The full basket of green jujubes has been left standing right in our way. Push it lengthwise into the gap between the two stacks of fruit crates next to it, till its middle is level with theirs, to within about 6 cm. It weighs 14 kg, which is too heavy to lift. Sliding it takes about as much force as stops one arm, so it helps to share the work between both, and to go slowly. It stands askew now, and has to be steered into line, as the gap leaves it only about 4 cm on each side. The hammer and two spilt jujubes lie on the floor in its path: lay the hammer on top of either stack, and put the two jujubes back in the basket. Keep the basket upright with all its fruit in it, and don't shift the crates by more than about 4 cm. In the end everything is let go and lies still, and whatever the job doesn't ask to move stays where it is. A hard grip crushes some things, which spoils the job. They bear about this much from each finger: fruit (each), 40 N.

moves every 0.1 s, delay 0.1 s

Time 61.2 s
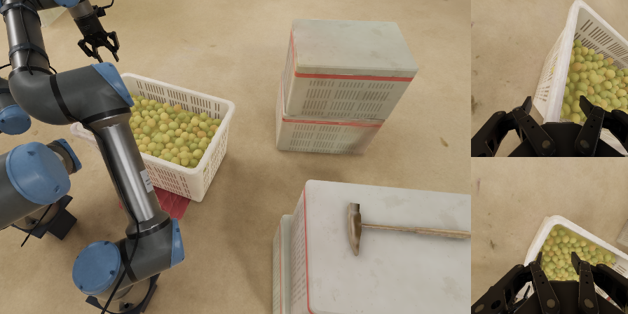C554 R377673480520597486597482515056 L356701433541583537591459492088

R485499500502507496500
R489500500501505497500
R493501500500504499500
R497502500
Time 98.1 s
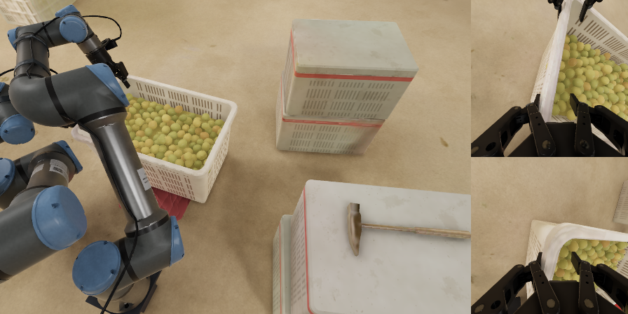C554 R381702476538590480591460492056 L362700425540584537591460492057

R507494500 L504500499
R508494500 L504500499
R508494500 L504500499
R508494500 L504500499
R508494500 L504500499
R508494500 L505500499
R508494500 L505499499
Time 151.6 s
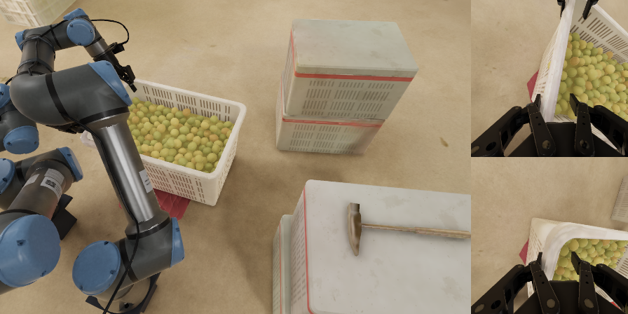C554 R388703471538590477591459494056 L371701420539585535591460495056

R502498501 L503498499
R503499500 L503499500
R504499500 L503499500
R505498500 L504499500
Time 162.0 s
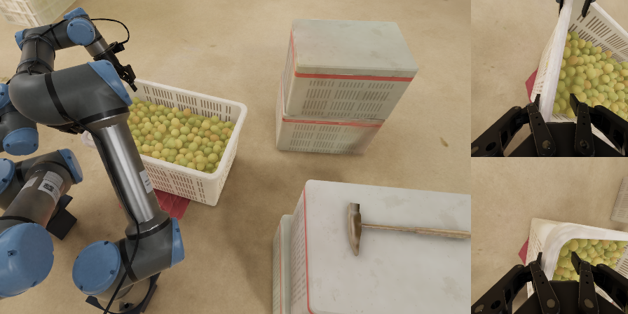C554 R389702471538590478591460495056 L372701419539585535591460495057

R507496499 L503497500
R507497499 L503498501
R507497499 L503498501
R507498500 L503498501
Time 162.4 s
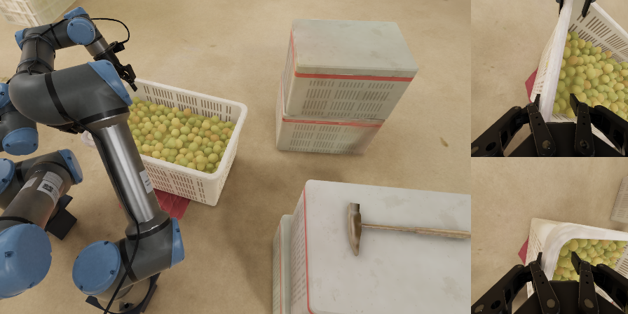C554 R389701471538590478592460495056 L373700419539585535591460495057

R506498499 L502499500
R507498499 L502499500
R507498499 L503499500
R507498499 L503499500
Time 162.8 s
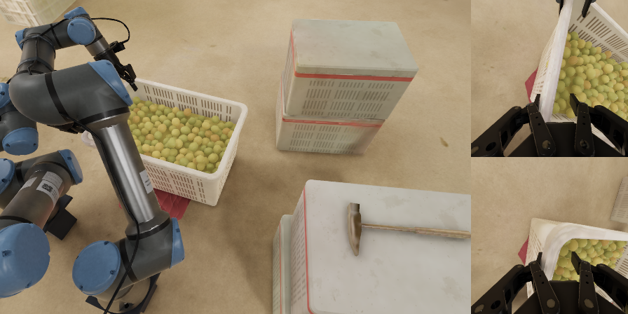C554 R390701471538590478592460495056 L373700419539585535591460495057

R507498499 L503499501
R507498499 L503499501
R507498499 L503499501
R507498499 L503499500
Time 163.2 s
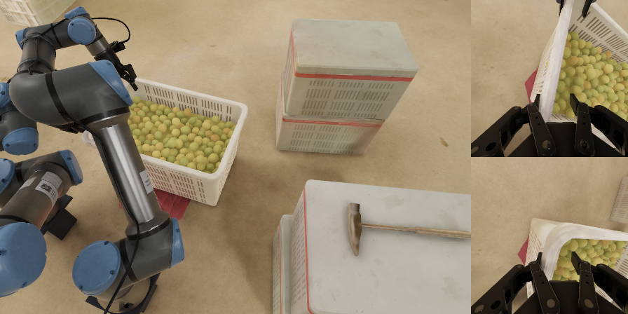C554 R390701471538590478592460495056 L373700419539585535591460495057

R508498499 L503499500
R508499499 L504499500
R508499499 L503499500
R508498499 L504499500
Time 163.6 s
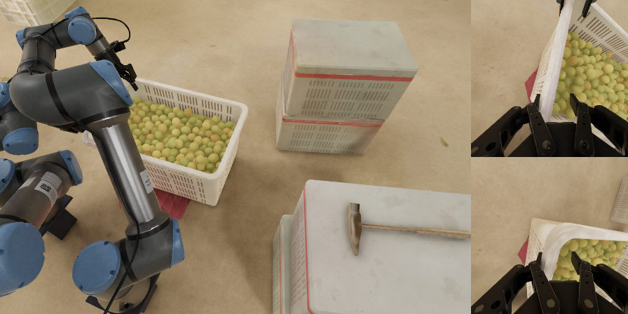C554 R390701471538590478592460495056 L373700419539585535592460495057

R508499498 L504499500
R508499498 L504499500
R508499499 L504499500
R508499498 L504499499
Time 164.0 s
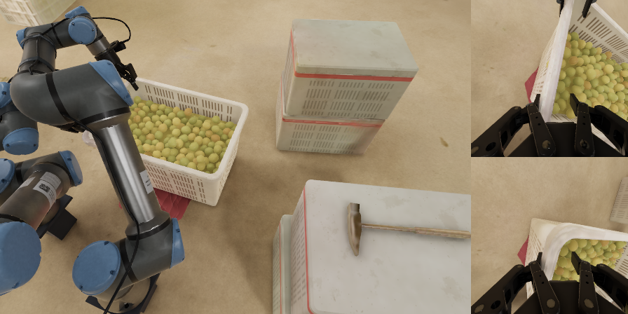C554 R390701471538590478592460495057 L373700419539585535592460495057

R500500500500500500500 L500500500500500500500
R500500500 L500500500500500500500
R501501500 L498497498
R496501498 L498497498
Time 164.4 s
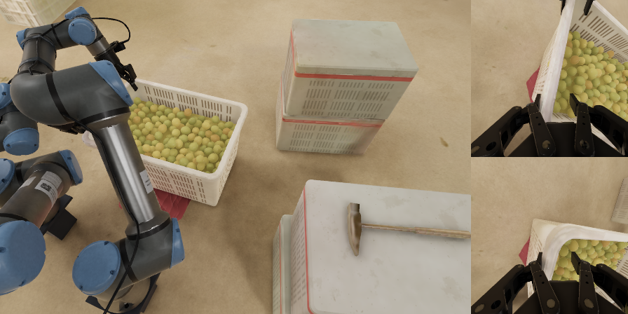C554 R389702472537590479592461495056 L372701419538586534592461496056

R491502496 L493499496
R492502496 L495500498
R495503498 L496499500
R499503499
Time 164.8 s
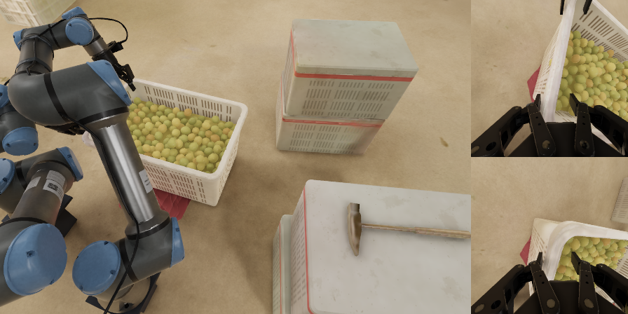C554 R388701471538590479592460495056 L371701418539586534592460495056

R499503499
R499503499
R499503499
R499502499
R499502499
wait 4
R501501500499500499500 L501500501
R503502500498500499500 L502501502501500498500
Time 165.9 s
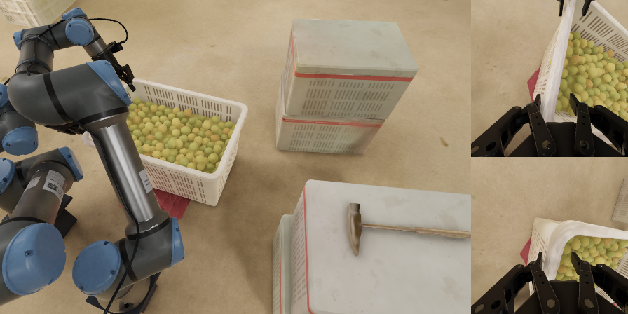C554 R387702471538590479592460495056 L371701418538586535592461495056

R504501501 L503501503
R504501501 L503502503
R504501501 L503502502
R504501500 L503503502
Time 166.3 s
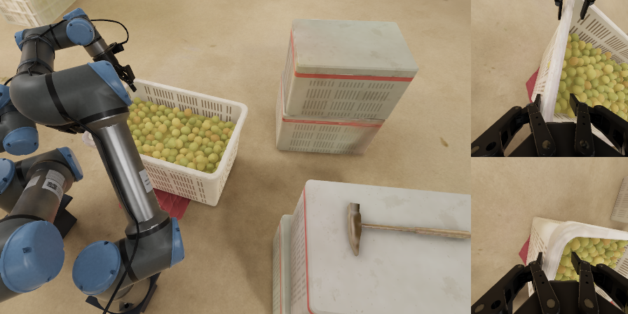C554 R388702471539589477591459495056 L371701419540585536591459495056

R505500500 L503502501
R505499500 L502501500
R504497500 L502501499
R504497500 L502500499
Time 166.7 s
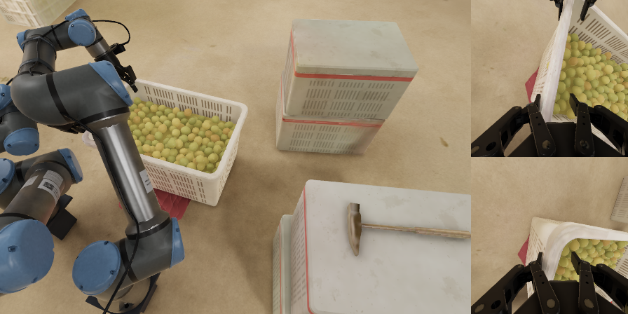C554 R389703471539589477591459495056 L372701420540585535591459495056

R504497500 L502500499
R505496501 L502500499
R505496500 L502500499
R505495500 L503499499
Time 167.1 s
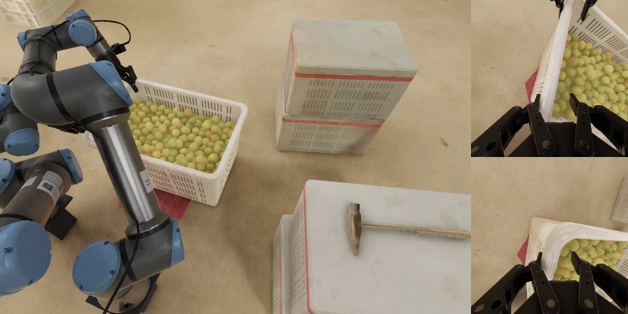C554 R390703471538589477591460496056 L373701420539585536591460495057

R505495500 L503499499
R505494500 L503498499
R506494500 L503498499
R506493500 L503497499
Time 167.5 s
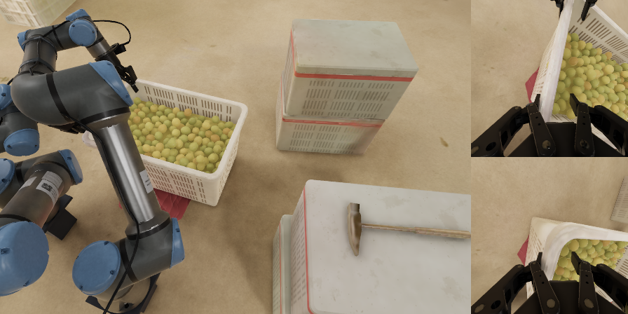C554 R390703471538589477591460496056 L373701419539585535591460495057

R506493500 L504497500
R507492501 L504496500
R507492501 L504496500
R507492500 L504496500
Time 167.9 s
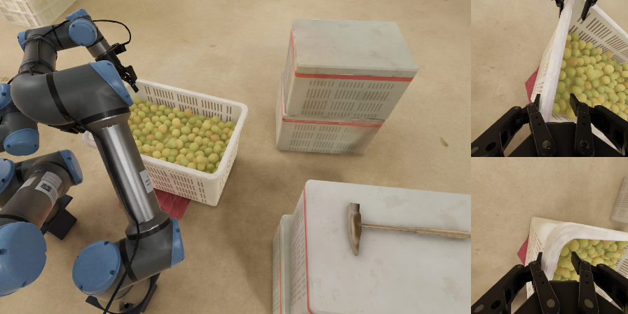C554 R390703471538589477591460496056 L373701419539585535591460496057

R507493501 L504497500
R507494501 L503498500
R507494501 L504498500
R507494501 L504498500
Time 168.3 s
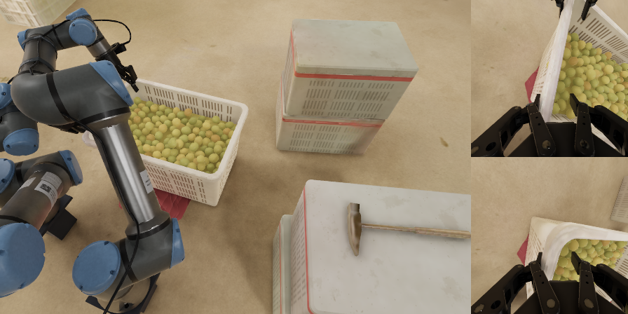C554 R390702471538589477591460496056 L373700419539585535591460495057

R507494501 L504498500
R507494501 L504498500
R507494501 L504498500
R508494501 L504498500
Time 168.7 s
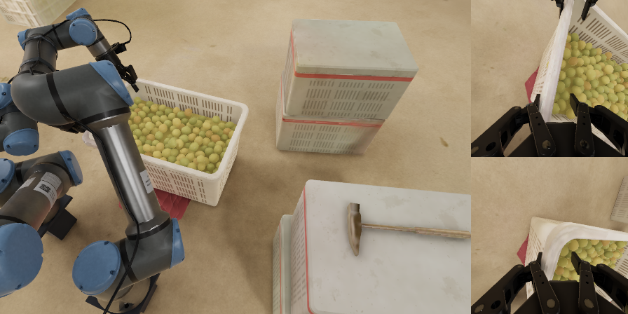C554 R391702471538590477592460496056 L373700419539585535591460495057

R507494501 L504498500
R508495501 L504499500
R508495501 L505498500
R508495501 L505499500
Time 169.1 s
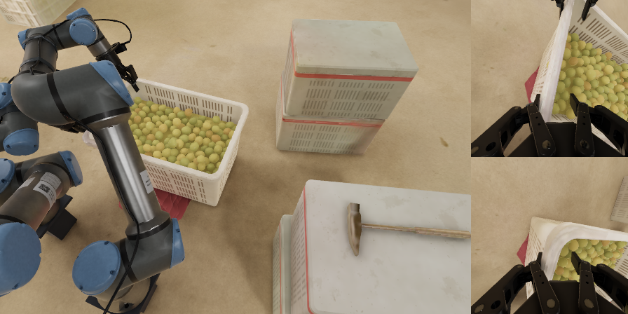C554 R391702471538590477592460496056 L373700420539585535592460495057

R508495501 L505498500
R508495501 L504499500
R507495500 L505499499
R507494500 L504499500
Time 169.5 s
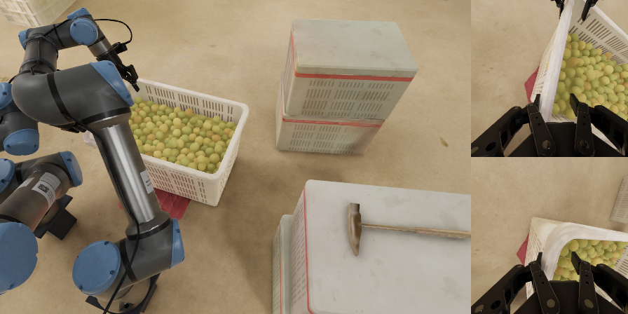C554 R391702471538590477592460496056 L374700420539585535591460495057

R508494500 L505498499
R508494500 L504498500
R508494500 L505498500
R508494501 L504498500
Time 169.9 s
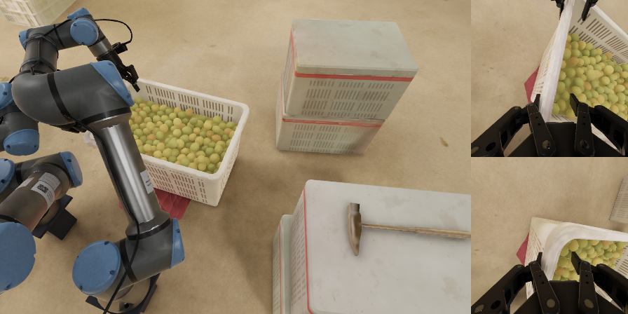C554 R391702471538590477592460496056 L374700420539585535592460496057

R508494500 L505498500
R508495500 L504499500
R508495500 L505499500
R508494500 L505499500
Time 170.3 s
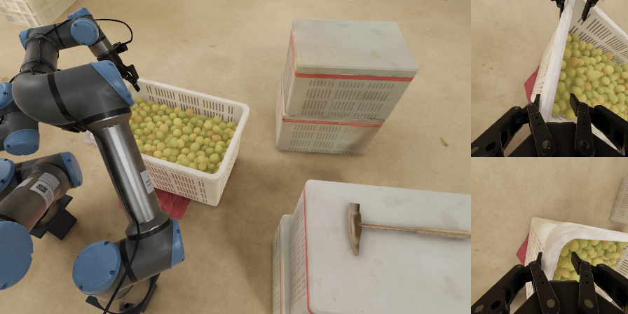C554 R392702471538590477592460496056 L374700420539585535592460495057

R508494500 L505499499
R508495500 L504499499
R508495500 L505499499
R508495500 L505499500
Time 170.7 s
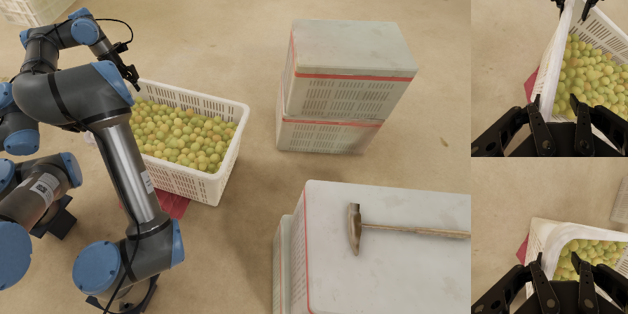C554 R392702471538590477592460496056 L374700420539585536592460495057

R508495500 L505499500
R508495500 L504499500
R508495500 L505499499
R508495500 L505499499
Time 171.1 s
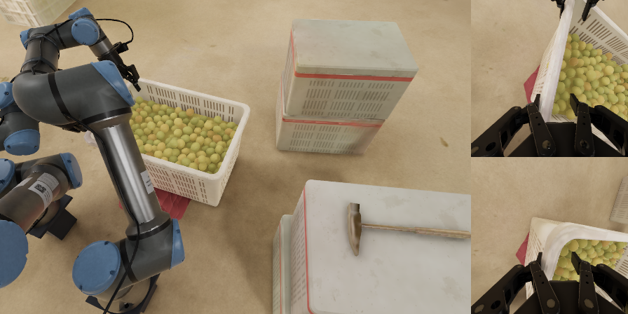C554 R392702471538590477592460495056 L375700420539585535592460495057

R508495500 L505499500
R508495500 L505499500
R508495500 L505499500
R508495500 L505499499
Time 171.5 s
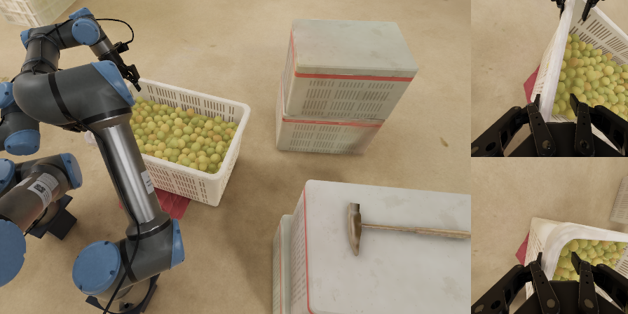C554 R393702471538590477592460495056 L375700420539585535592460495057

R508495500 L505499499
R508495500 L505499499
R508495500 L505499499
R508495500 L504499499
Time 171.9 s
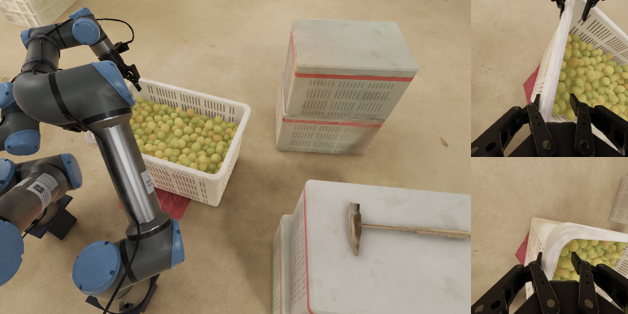C554 R393702471538590477592460496056 L375700420539585535592460495057

R507495500 L504499499
R507495500 L504499499
R507495500 L504499499
R507495500 L504499499
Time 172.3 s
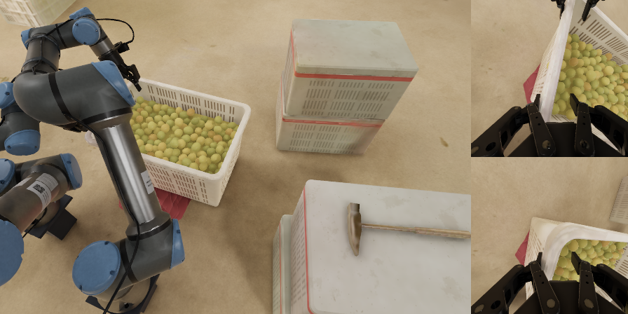C554 R393702471538590477592460496056 L375700420539585535592460495057

R507495500 L504499499
R507495500 L504499499
R507495500 L504499499
R507495500 L504499499
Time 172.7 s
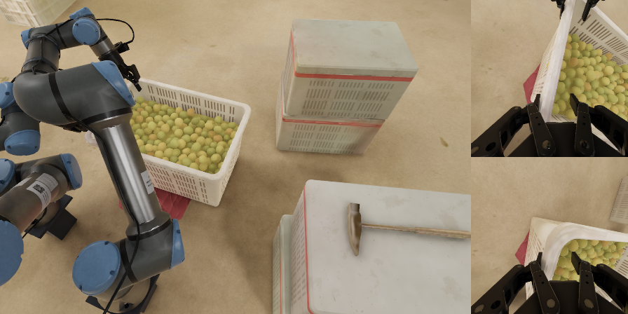C554 R393702471538590477592460496056 L375700420539585535592460495057

R507495500 L504499499
R507495500 L503499499
R507495500 L504498499
R507495500 L503499500
